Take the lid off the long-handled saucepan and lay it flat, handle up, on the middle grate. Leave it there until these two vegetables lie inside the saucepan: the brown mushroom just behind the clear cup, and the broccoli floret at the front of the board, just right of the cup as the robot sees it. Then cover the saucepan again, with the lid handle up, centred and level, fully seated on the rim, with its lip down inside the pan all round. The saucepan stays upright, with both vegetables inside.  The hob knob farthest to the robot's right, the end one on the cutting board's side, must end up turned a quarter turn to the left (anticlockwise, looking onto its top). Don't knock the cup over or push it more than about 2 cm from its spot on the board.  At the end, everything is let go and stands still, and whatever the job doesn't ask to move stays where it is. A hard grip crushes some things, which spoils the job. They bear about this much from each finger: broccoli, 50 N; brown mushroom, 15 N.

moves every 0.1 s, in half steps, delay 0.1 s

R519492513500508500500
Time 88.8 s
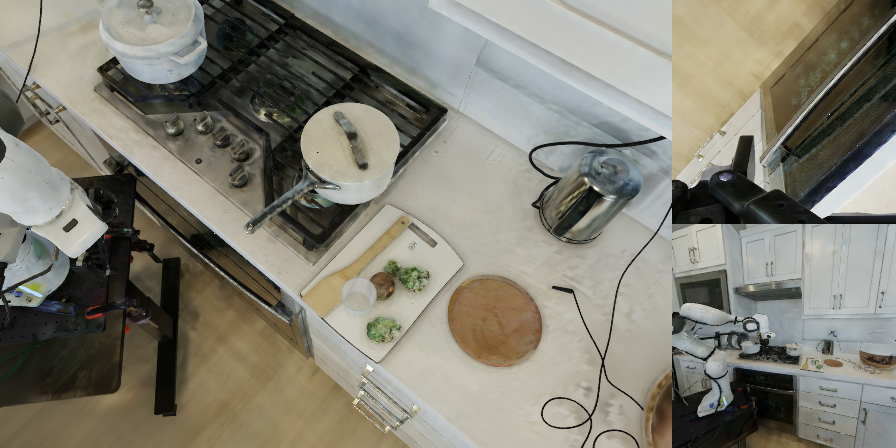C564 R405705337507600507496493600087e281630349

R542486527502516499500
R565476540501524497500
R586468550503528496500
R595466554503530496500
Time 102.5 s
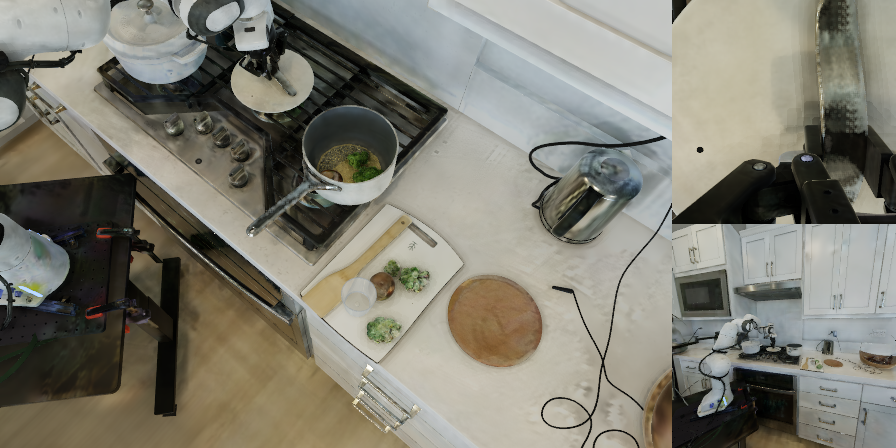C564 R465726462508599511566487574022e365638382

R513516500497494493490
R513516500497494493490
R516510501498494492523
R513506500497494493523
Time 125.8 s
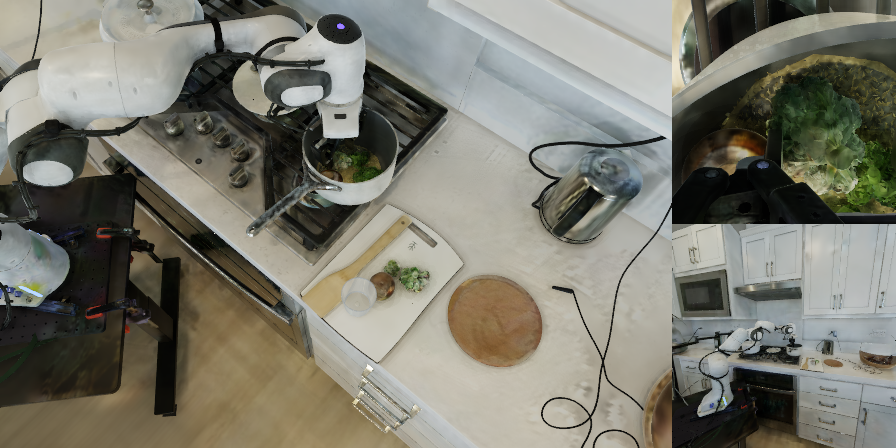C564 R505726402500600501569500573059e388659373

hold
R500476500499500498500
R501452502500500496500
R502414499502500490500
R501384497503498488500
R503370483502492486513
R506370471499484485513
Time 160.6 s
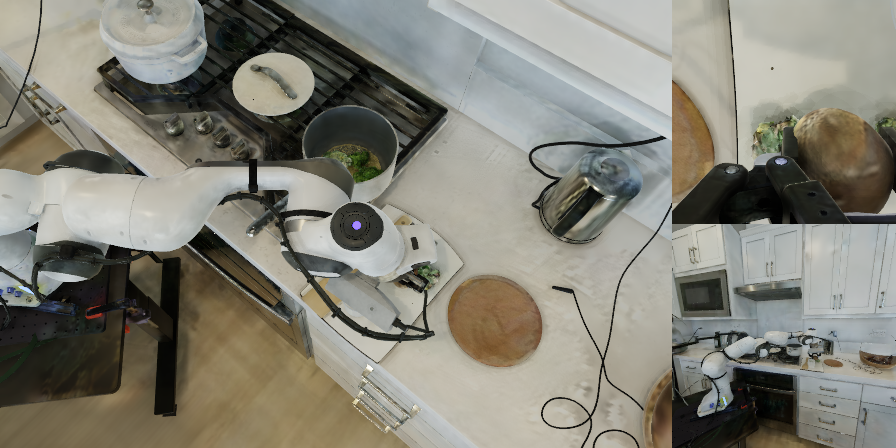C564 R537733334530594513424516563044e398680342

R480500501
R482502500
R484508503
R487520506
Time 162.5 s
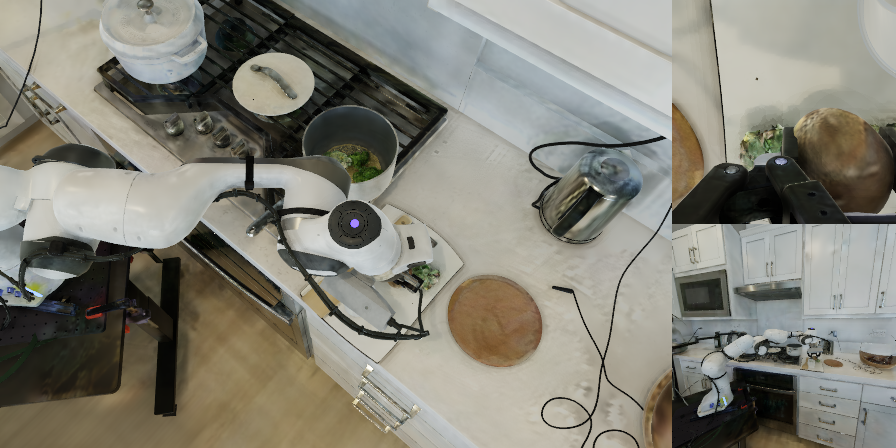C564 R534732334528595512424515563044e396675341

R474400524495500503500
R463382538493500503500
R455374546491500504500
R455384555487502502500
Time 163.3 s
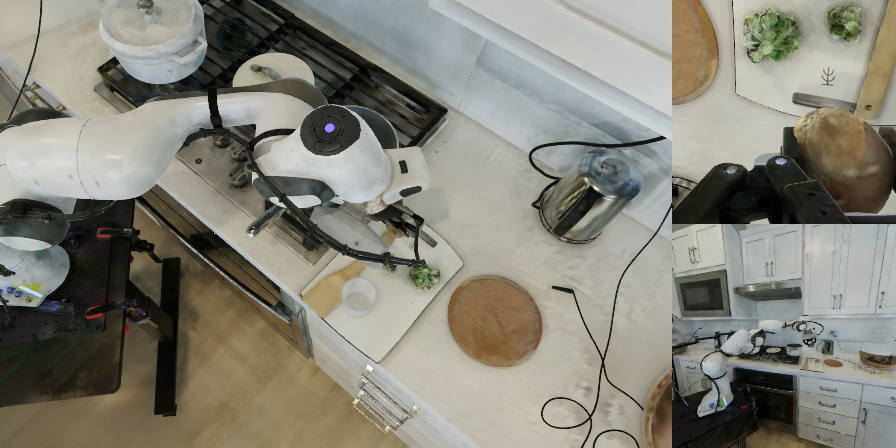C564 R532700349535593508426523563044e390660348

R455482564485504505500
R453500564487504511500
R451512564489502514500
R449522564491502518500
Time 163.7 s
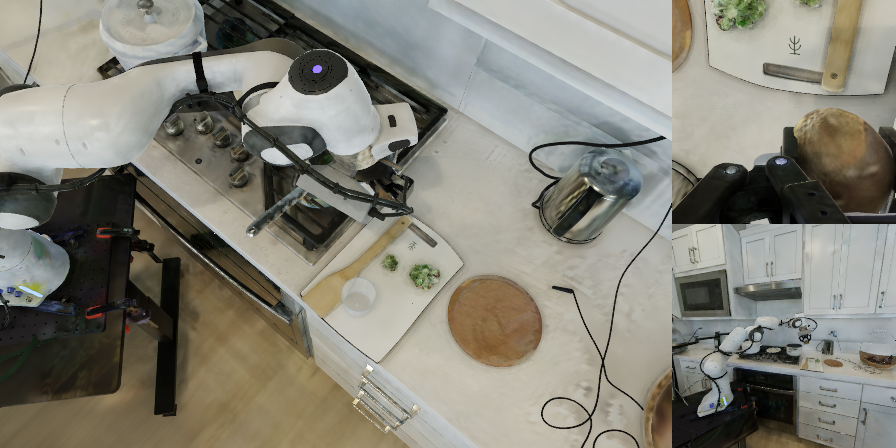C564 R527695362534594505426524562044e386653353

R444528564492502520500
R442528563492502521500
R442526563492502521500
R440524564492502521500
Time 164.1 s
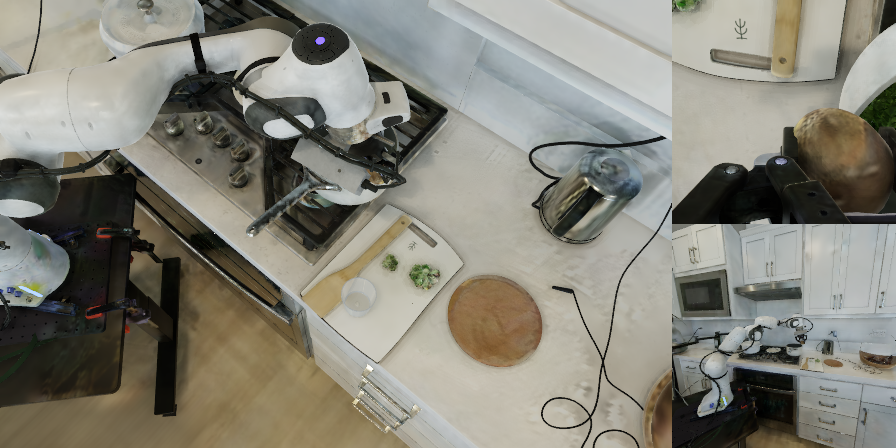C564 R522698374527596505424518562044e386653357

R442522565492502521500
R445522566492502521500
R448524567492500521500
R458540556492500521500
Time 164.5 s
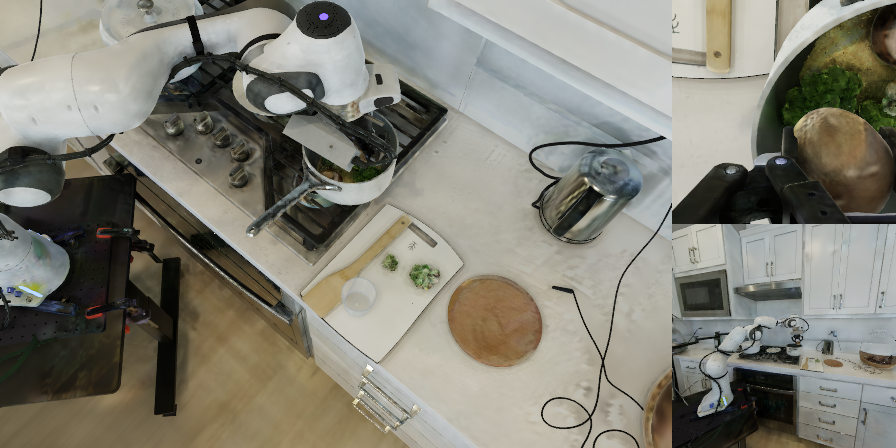C564 R515701387518598505423511562044e386653362

R468558544492500521500
R484578523493502519500
R495594504493502517500
R501588493493502512500
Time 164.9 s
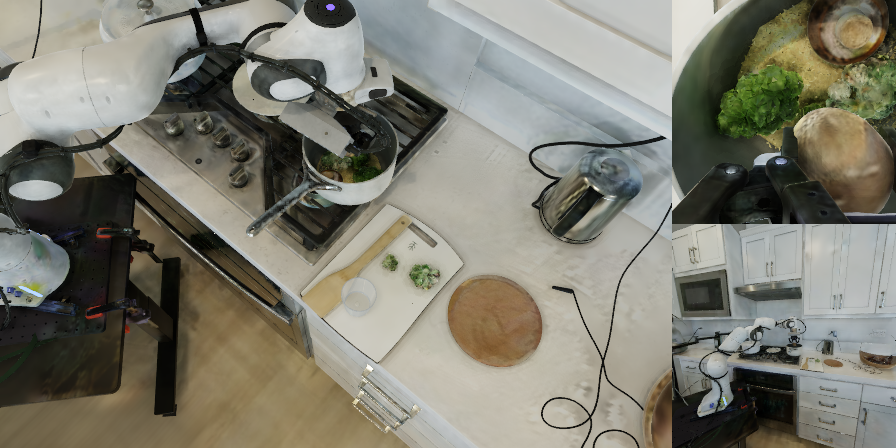C564 R510709395509599504422504562044e387655365

R502576490492502511500
R504558489493500508500
R505548491494500505500
R505530491495500503520
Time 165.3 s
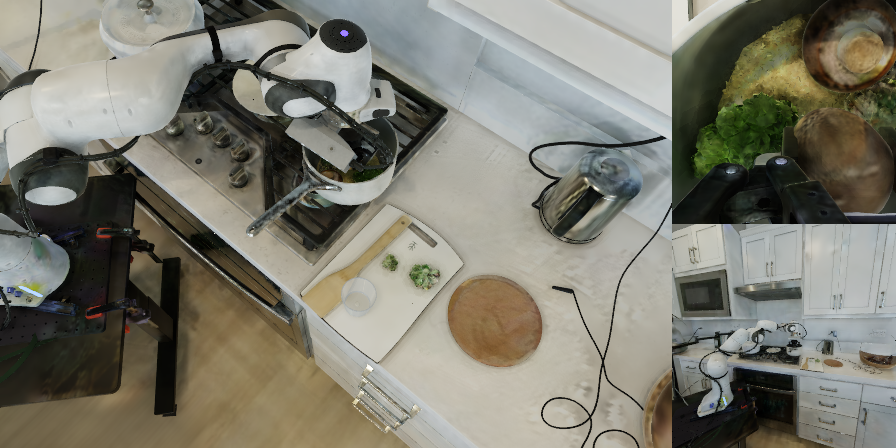C564 R509720395503600503422500562044e389659365

R507518492494500501520
R507510492494500501518
R507506492495500498508
R507506492
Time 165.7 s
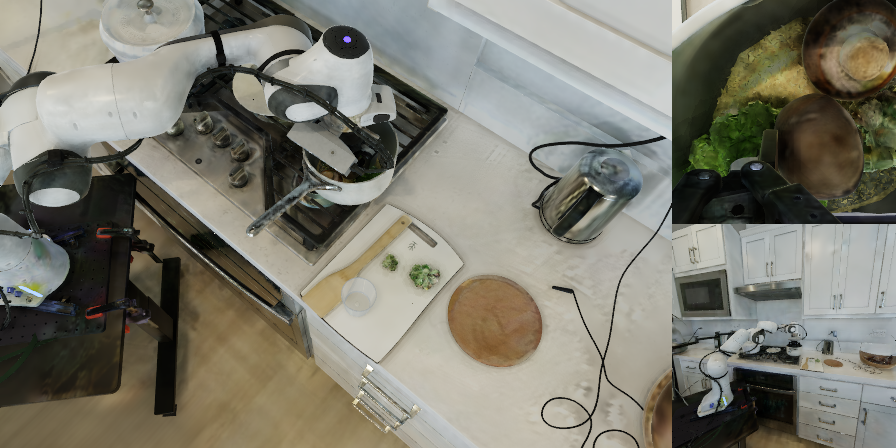C564 R509722395502600503422500562065e390660365

R507508492
R506484495
R505460497497500495500
R504424498500502491500e487478504
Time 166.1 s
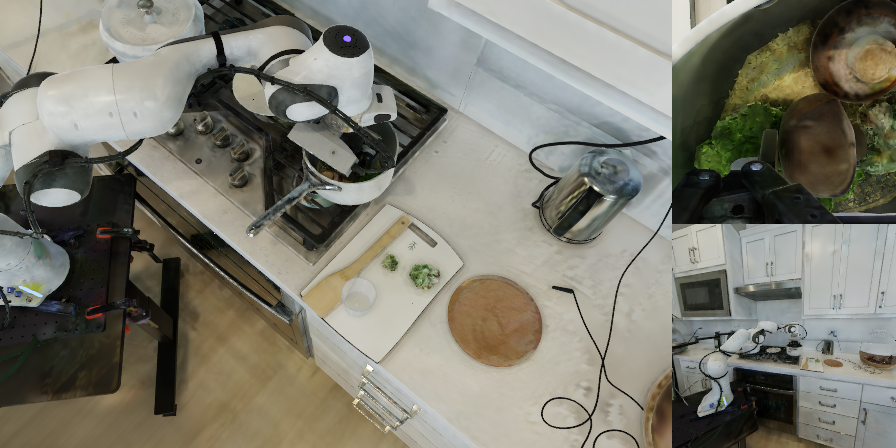C564 R510722394503600502421501562064e390660366

R497396499499502489500
R488388499502516490500
R477392502504528494500
R470418501505540497500
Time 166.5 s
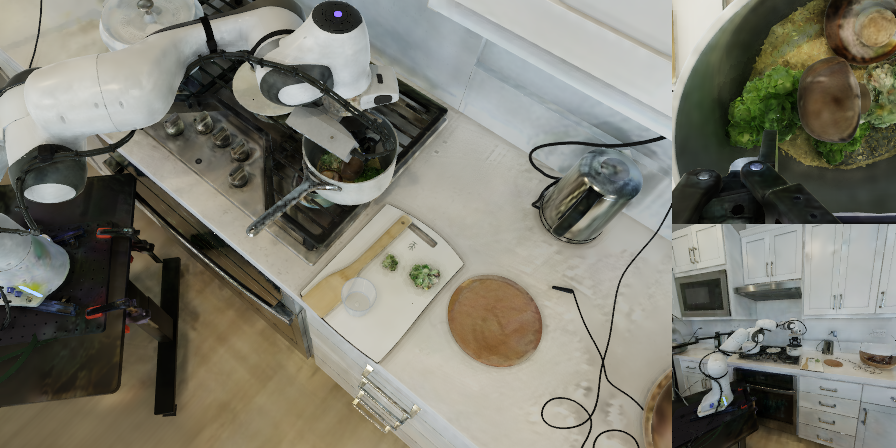C564 R513709394511599502424507565064e389658366

R466442503507544501500
R464460504510548502500
R461470503511550504500
R461472501511550504500
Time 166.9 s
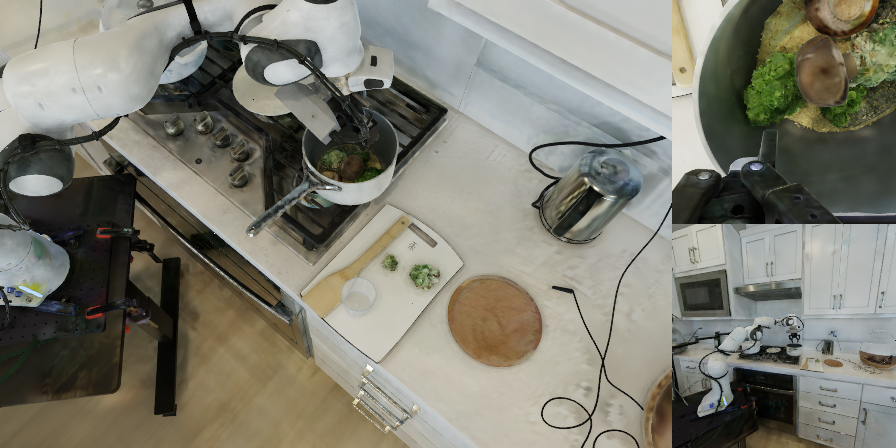C564 R512699395515599502441508580064e386654367

R463470502511550504500
R463470502512550503500
R464470504512550501500
R464472504512546501500
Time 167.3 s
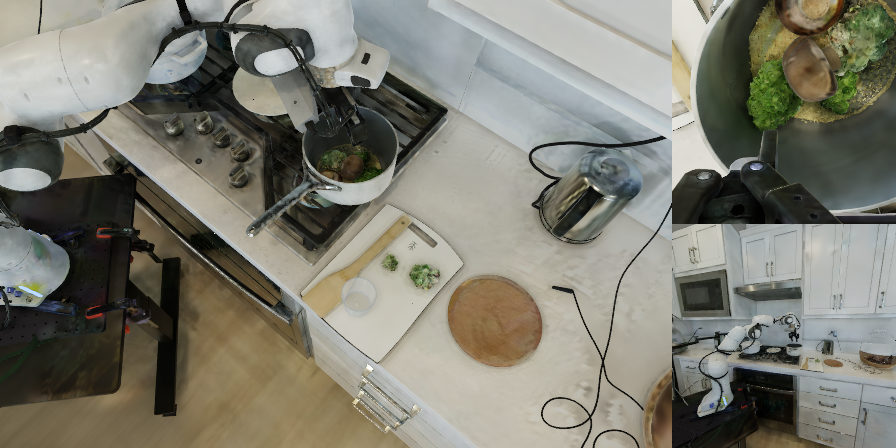C564 R510694395516599502463504593064e383651367

R466474503512542501500
R470484503510530502500
R476494500505518502500
R479500499504508503500
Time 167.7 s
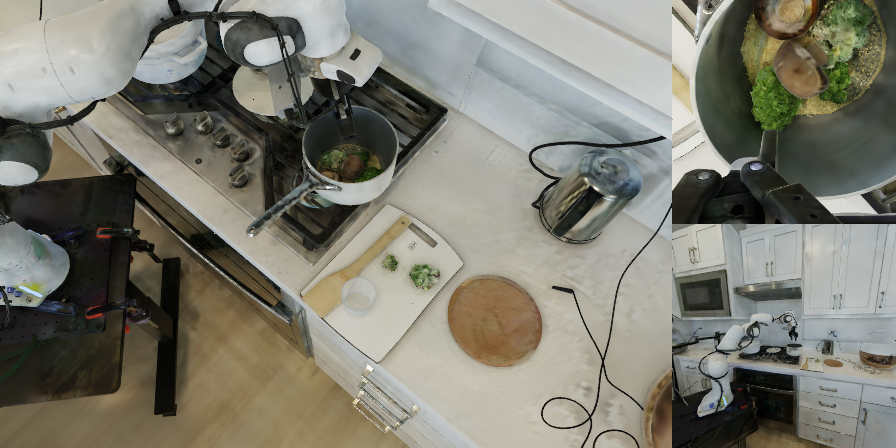C564 R508690396518598503482501598064e381648367

R480504501504504503500
R482504500
R482504500
R482504500
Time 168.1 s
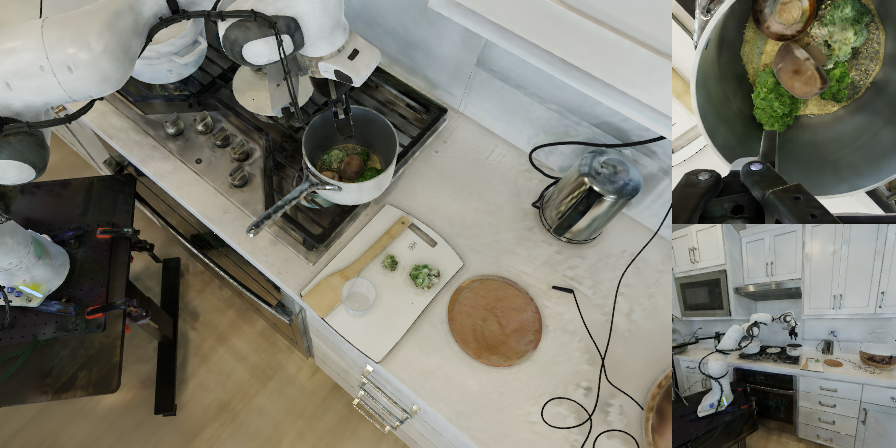C564 R508689396518598503484500599064e380647367

R482508500
R487512500
R492514502
R498512501
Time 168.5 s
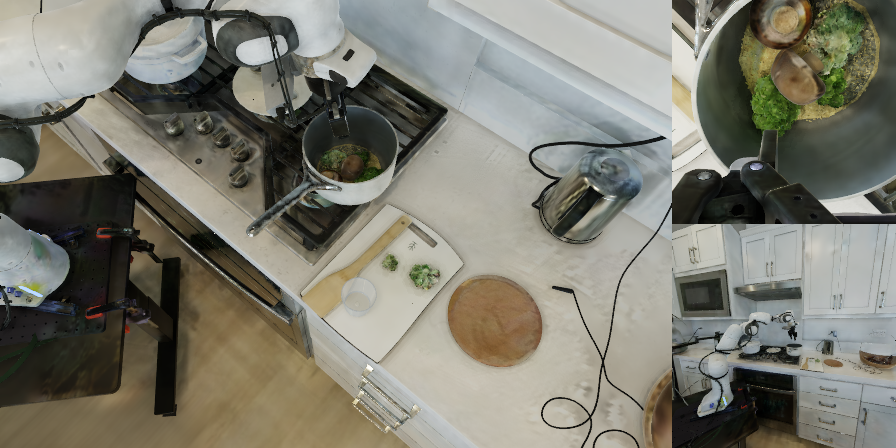C564 R506689396517598504485499599064e378645366

R501506502
hold
R503498501
R503496501
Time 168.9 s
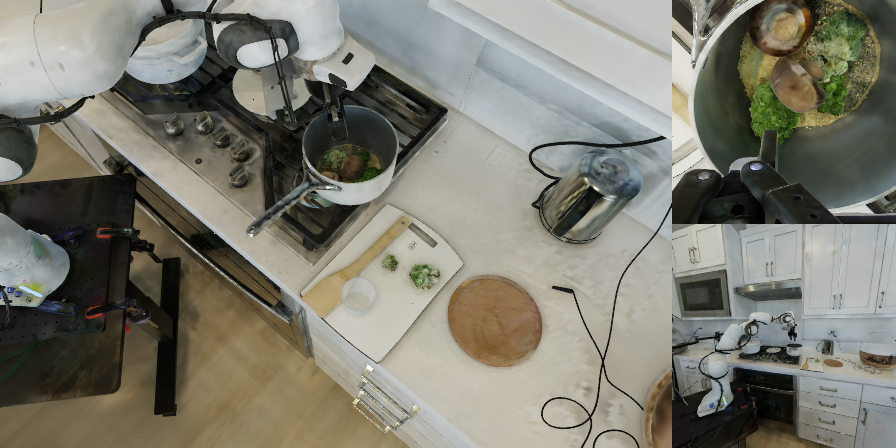C564 R505690396516599504484499599064e378644366

R503498501
R503498501
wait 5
R512502479501500497508
R523506456500500496508
R532510433502500495506
R536516418
R538522413502496495500
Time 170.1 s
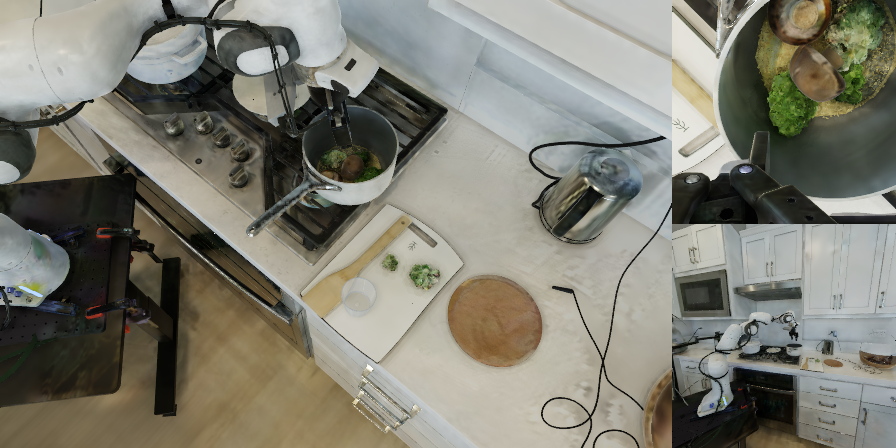C564 R508690390519598503486499599073e378645365

R541526414502494495500
R543530418504494494500
R542534420504494494500
R543538422503496492500
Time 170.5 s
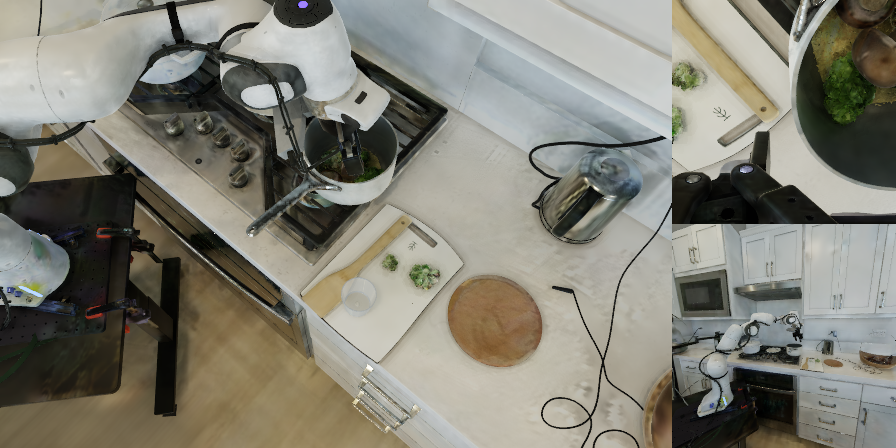C564 R513692377522597504486499599072e380646360

R543540424501496493500
R542546427501496493500
R542550429501494493500
R543554433502494490500
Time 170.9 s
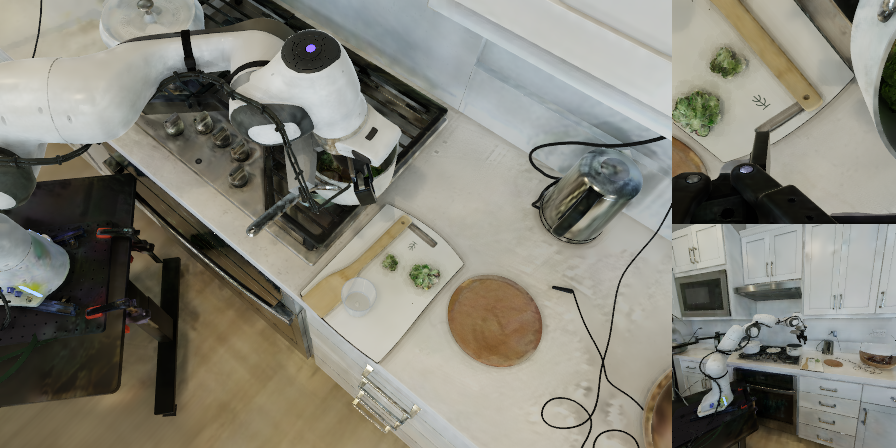C564 R519696364526596504487499599072e382648356

R543558433502494490500
R542564435502494490500
R541568438502496490500
R542572444502496490500
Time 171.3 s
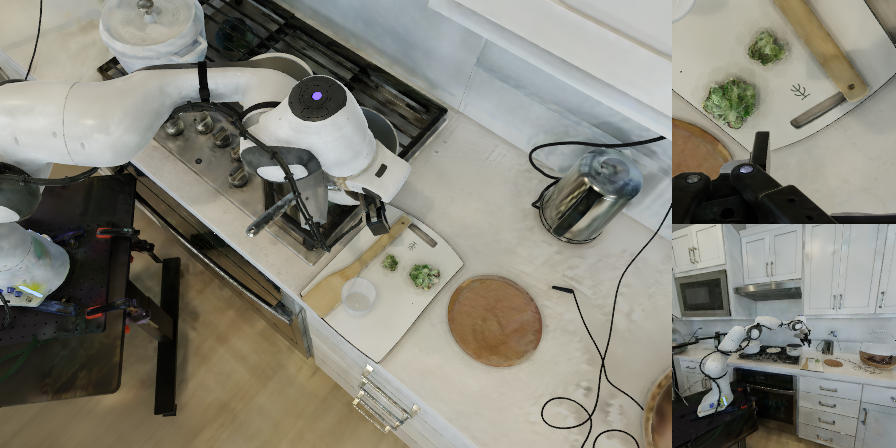C564 R526703354531595505486499599072e384651353

R541574447502496490500
R541578452499494489500
R538576455499494489500
R529560468501494493500
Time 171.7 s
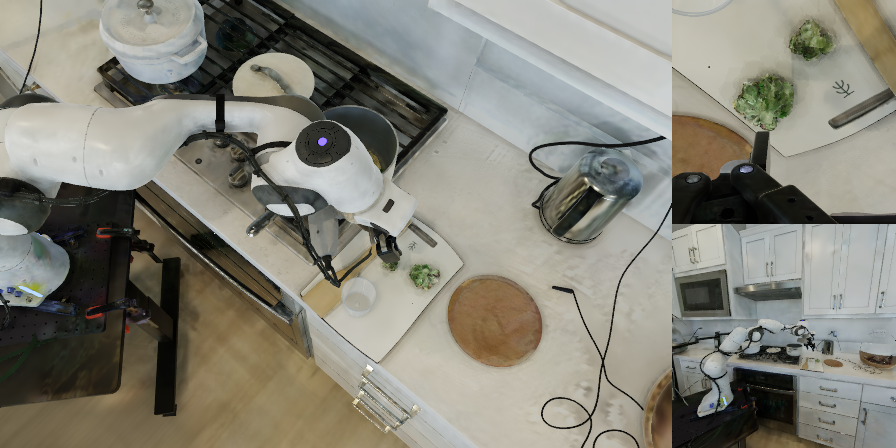C564 R532713345536593505487500599072e387655350

R525552475501494493500
R523542478502494495500
R522538481502496495500
R518536482502496495500
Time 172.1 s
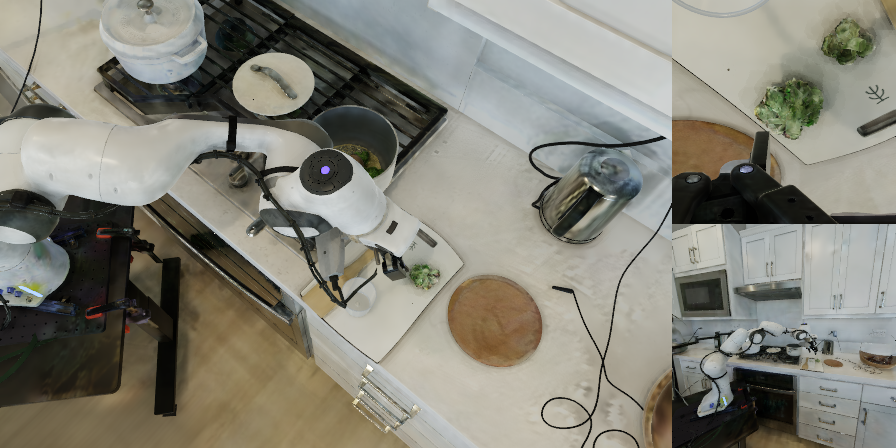C564 R535720341539592505486501599072e389658348

R518532487502494495500
R515528490502494495500
R514526491501494497500
R514524491501494497500
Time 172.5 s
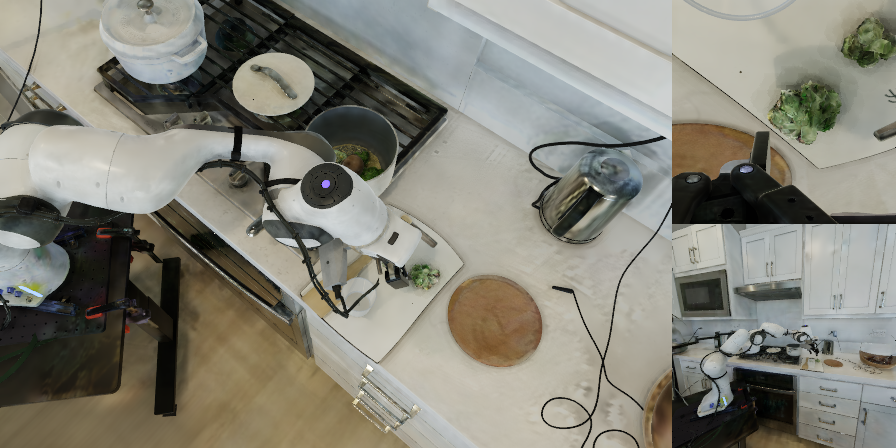C564 R537723338541591505487501599072e390660347

R514524491501494497500
R515524490503494496500
R514522493503496496500
R513518496503496496500
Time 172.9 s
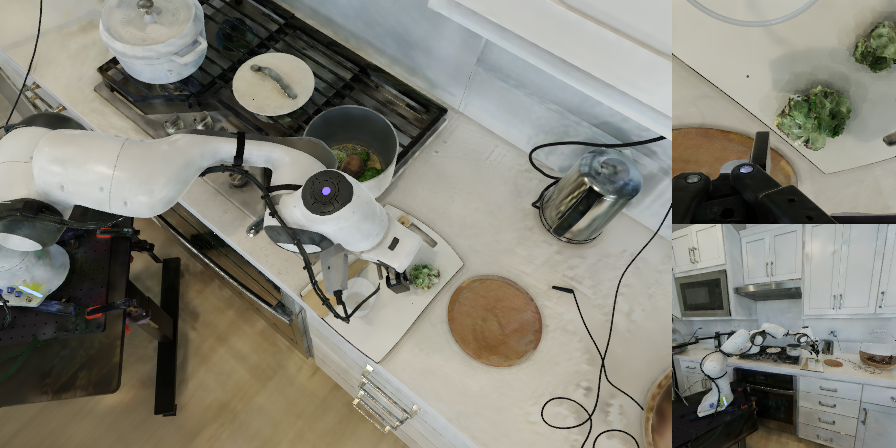C564 R538725337542591505487501599072e391661347

R512512501501494497500
R510510502502494499500
R508508503502494499500
R508508503
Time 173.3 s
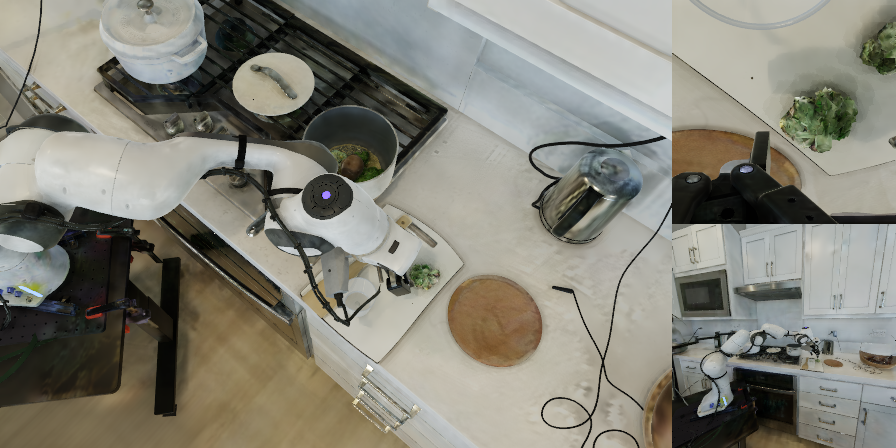C564 R538726336542590505486501599072e391662346

R508508503
R507506501
R504504500
hold
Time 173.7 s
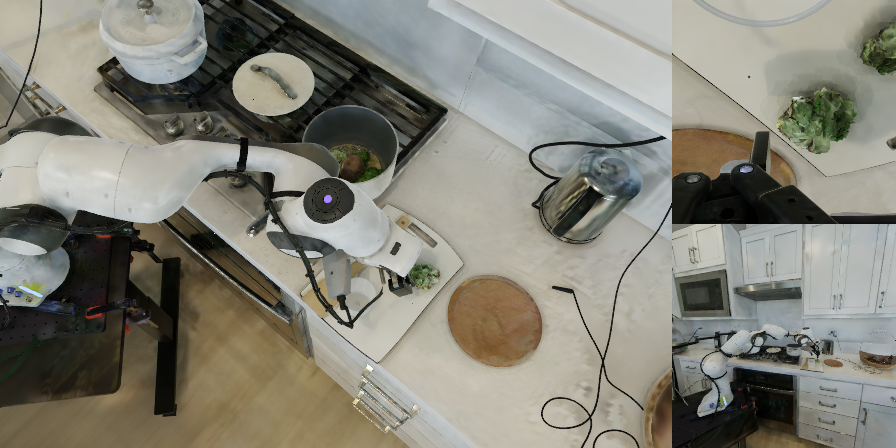C564 R539727337543590506484501599072e391663346

hold
hold
hold
hold
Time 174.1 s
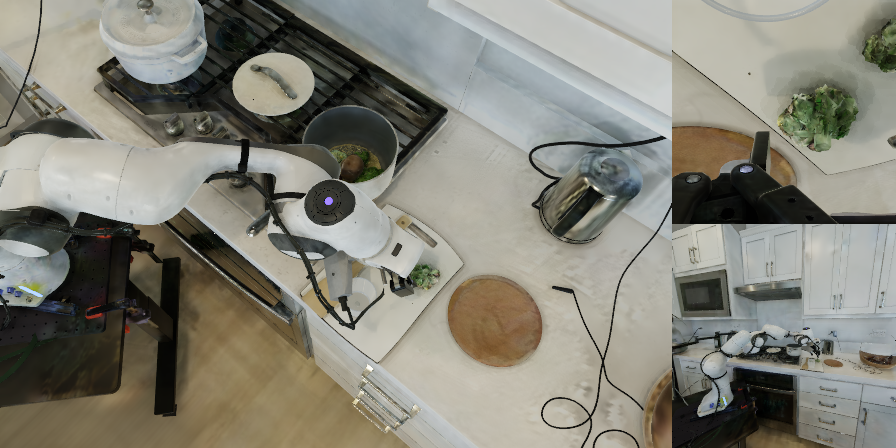C564 R540727337543590506484501599072e392664345

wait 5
R512518501499500498500
R525536501498500496500
R540554501497498493500
R555564500497498488500
R560560500497498488500
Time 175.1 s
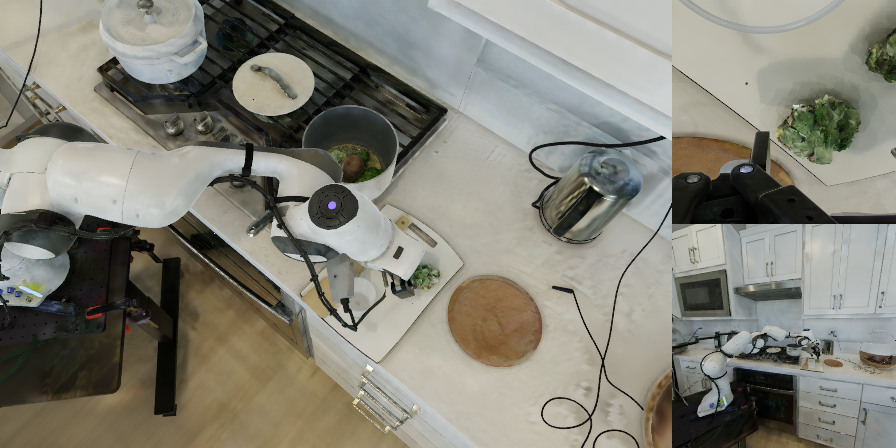C564 R541732337543590507484500599072e393667345

R557552499497500488500
R551540500497500490500
R547532500496500491500
R538518500497500493476
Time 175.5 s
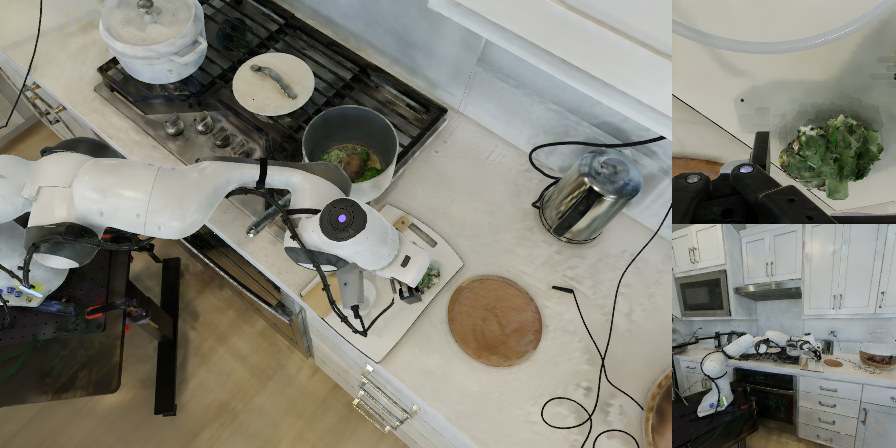C564 R546741337544589507483501599072e397677346

R528508498497500495476
R519502498496500495479
R510498497496500497489
R506496499
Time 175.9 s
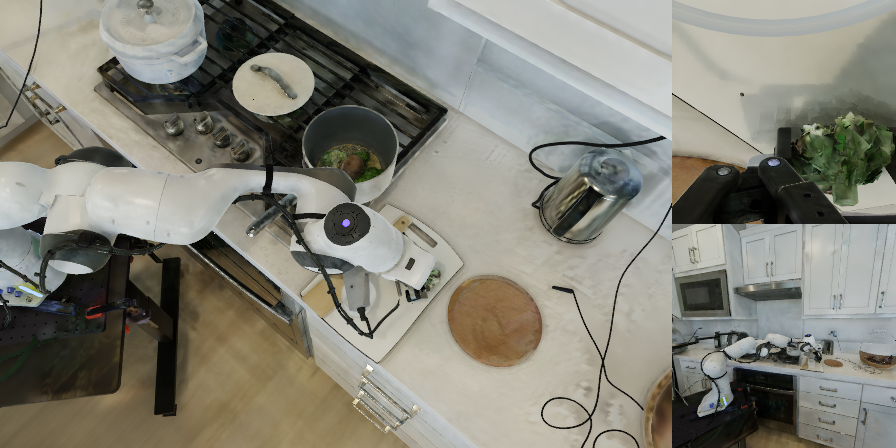C564 R549743337547588507483501599050e399683346

R506498499
R498500496
R490502494
R484502490
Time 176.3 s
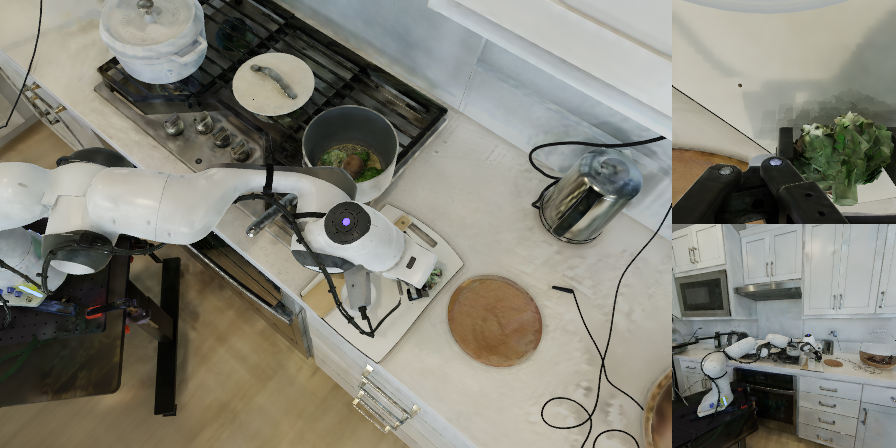C564 R550742338547588507483501599049e399684346

R476502487
R473500484
R468496484
R467496487496500502524
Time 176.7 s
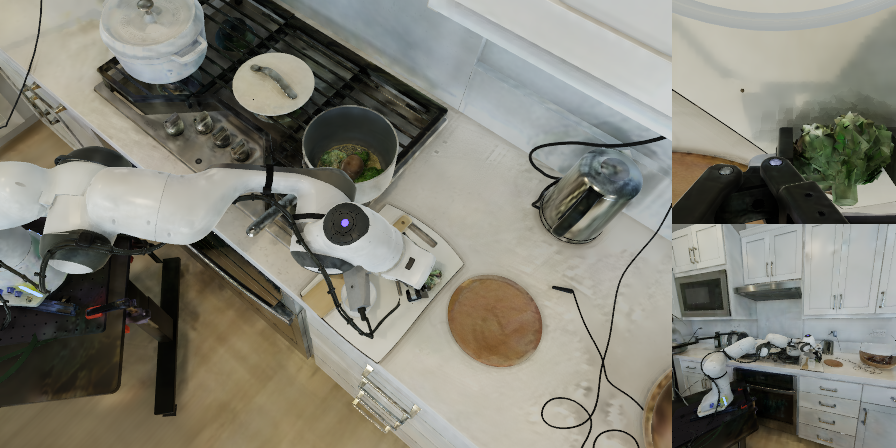C564 R549743337548588507483502599049e399682346

R471496490498500501524
R474496492498500501522
R477498493498500501512
R480498494
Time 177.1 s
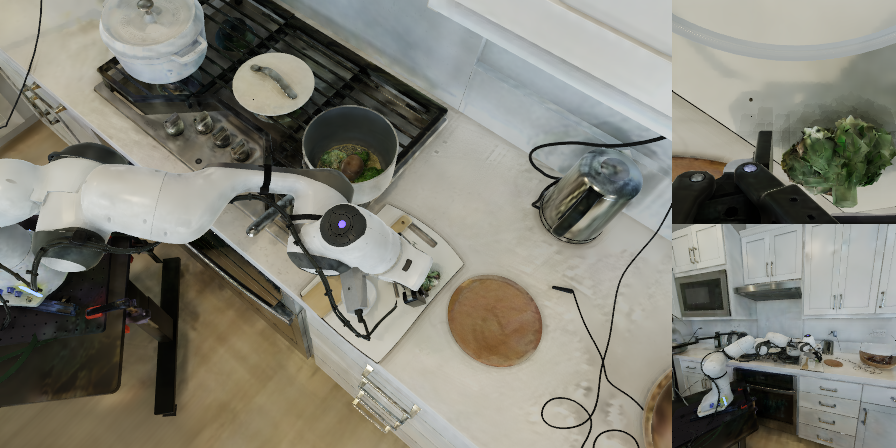C564 R548743336547588506483502599071e398679345

R482498495
R471486496
R460484499
R448484503501500511500
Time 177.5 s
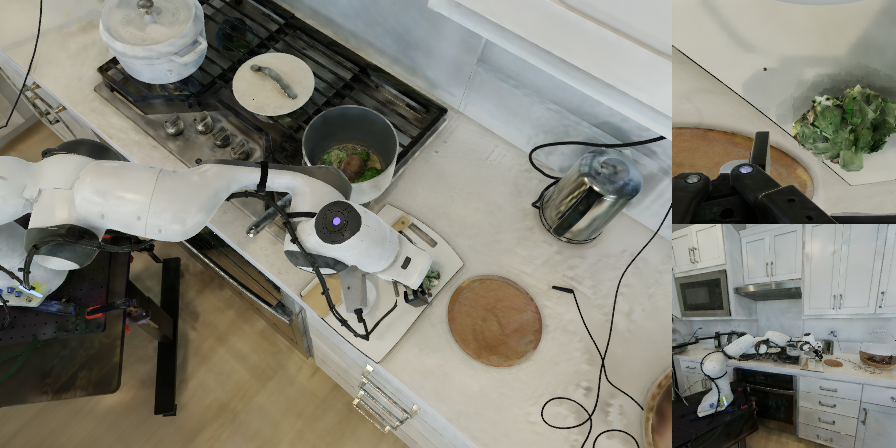C564 R549736335551586505484504599072e397675345

R444486507502500513500
R437482512504504518500
R435480518505510524500
R431474522508516531500
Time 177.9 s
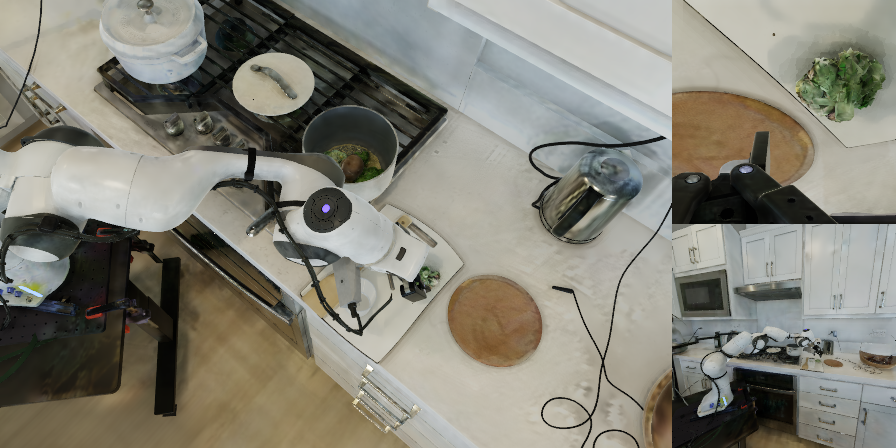C564 R545725334551586505484504599072e393667345

R430468525508520536500
R445490520506518531500
R464514513502514523500
R477538507500510518500
